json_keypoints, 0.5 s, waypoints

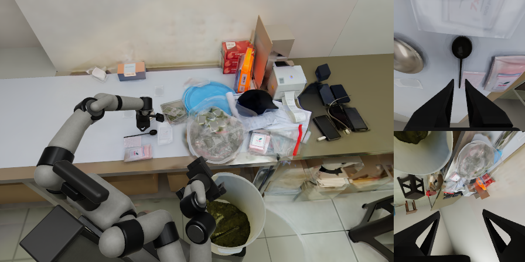R 277 -256 388, 80 -1 -61, 30 88 37, 89. L 444 271 58, -15 16 -98, -72 -70 0, 22. Camera -61 -409 1140, 49 32 -81, 54 -84 0
{"right": {"points": [181.4, -254.7, 460.1, 260.8, -304.0, 367.2, 293.0, -208.0, 407.8]}, "left": {"points": [461.2, 252.3, 175.3, 428.4, 256.5, 58.0, 458.7, 285.9, 58.2]}}

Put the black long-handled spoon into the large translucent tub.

{"left": {"points": [464.3, 245.9, 131.1, 432.4, 250.3, 13.6, 463.0, 278.5, 13.7]}}
